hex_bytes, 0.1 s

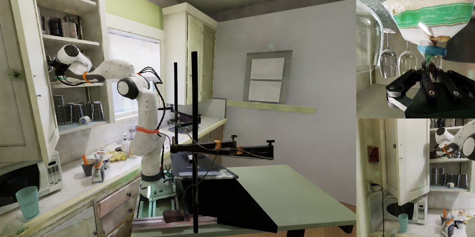R -838 -67 1287, -71 21 67, -69 0 -73, 18. Camera 715, 0 23 97, 100 0 0

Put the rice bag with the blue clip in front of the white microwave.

7E28127B3800800800FEF
